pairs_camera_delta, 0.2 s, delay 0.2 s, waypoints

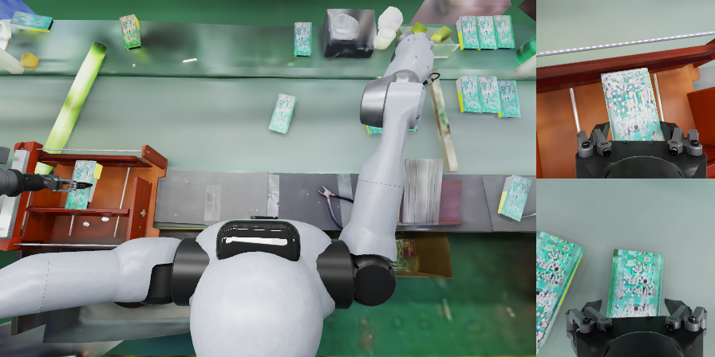R 433 -255 1005, 1 41 91, -96 25 -11, 89. L -610 16 823, 28 3 96, 95 16 -28, 71. Camera 934, 0 -25 -97

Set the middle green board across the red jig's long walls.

R: position x=-1 y=+2 z=+8 rotation rx=+0.9 ry=-0.6 rz=+0.1 grip=+1 | L: position x=+0 y=+1 z=+5 rotation rx=+0.3 ry=-0.1 rz=-0.6 grip=-16
